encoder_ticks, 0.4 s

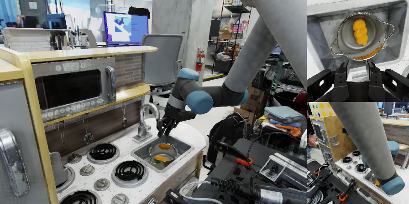R joints -213 -41 105 -165 -77 157, 636 -189 71, 28 9 -96, 13 98 13, 33. Camera 186 389 499, 62 -69 -36, -73 -68 4
-377,1581,3246,167,1174,3830,33

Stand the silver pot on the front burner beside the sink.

-202,1619,3201,211,928,4278,33
